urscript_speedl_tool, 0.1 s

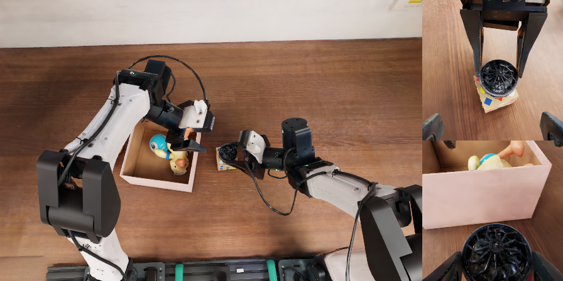R 57 697 235, -87 42 25, 27 0 96, 50. L -14 638 262, 74 65 -17, -22 -1 -98, 75. Camera 788, 0 93 37, 100 0 0

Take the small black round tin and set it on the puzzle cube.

speedl(in_tool([0.001, 0.003, 0.005, -0.01, 0.05, -0.03]), a=5) # right
rq_move(128) # right
speedl(in_tool([0.000, 0.000, 0.000, 0.00, 0.00, 0.00]), a=5) # left
rq_move(48) # left
